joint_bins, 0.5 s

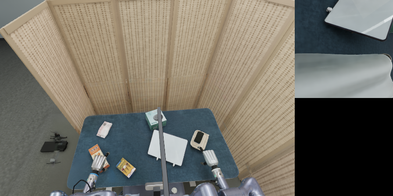R joints 6 -74 0 -87 -90 86 -11, 321 -358 158, 34 55 -76, 87 12 48, 100, tips -31 73 135, -39 161 137, -45 75 100, -54 73 77, -71 74 70. L joints -9 -68 0 -94 91 79 16, 301 361 146, 32 -33 -89, 92 -12 37, 98, tips -1 74 137, 9 159 147, 22 79 88, 35 79 70, 53 83 64. Camera -86 28 1276, 68 1 -74, -2 -100 -3

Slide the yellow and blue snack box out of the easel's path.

128 128 128 128 128 128 128 255 128 128 128 128 128 128 128 128 128 128 128 128 128 128 128 107 127 134 119 126 99 158 255 128 128 128 128 128 128 128 128 128 128 128 128 128 128 128
